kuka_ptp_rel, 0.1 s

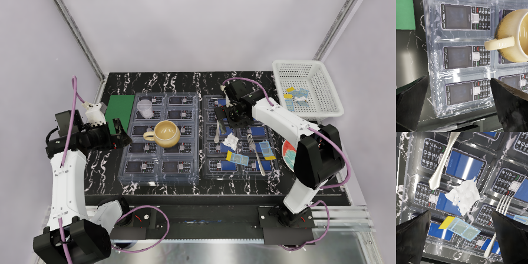R joints 29 102 81 -47 1 9, 336 -119 117, 36 16 -92, 34 -94 -3, 83. L joints 21 58 52 -49 28 7, 242 316 180, 65 -27 -71, -4 -95 32, 84. Camera -122 9 856, 51 2 -86, 1 -100 -2

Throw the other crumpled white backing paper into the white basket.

R: PTP_REL {A1 -0.01, A2 0.01, A3 0.06, A4 -0.05, A5 -0.05, A6 -0.04}
R: GRIP(83.6)
